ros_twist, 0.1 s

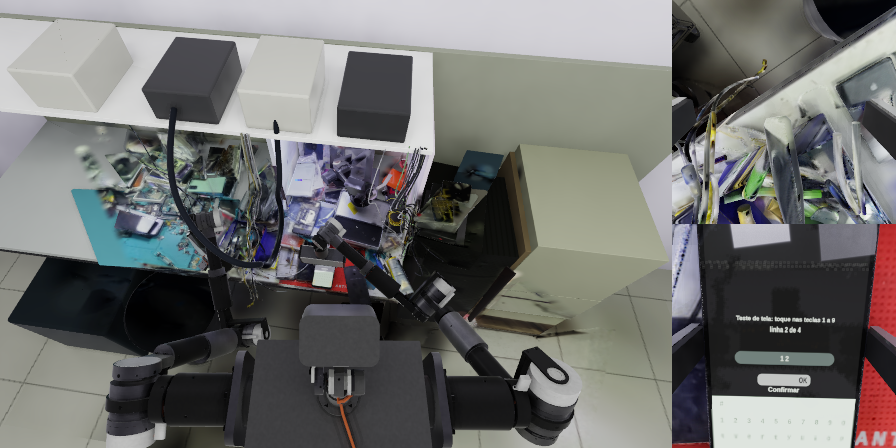R 506 50 30, 23 -3 -97, -12 -99 1, 75. L 464 423 76, -2 0 -100, 66 75 -1, 82. Camera -85 6 1244, 53 0 -84, 1 -100 0

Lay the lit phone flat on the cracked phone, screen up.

right_twist: {linear: {x: -0.031, y: 0.042, z: -0.002}, angular: {x: 0.00, y: 0.00, z: 0.00}}
right_gripper: {position: 0.066}
left_twist: {linear: {x: 0.000, y: 0.000, z: 0.000}, angular: {x: 0.00, y: 0.00, z: 0.00}}
left_gripper: {position: 0.082}
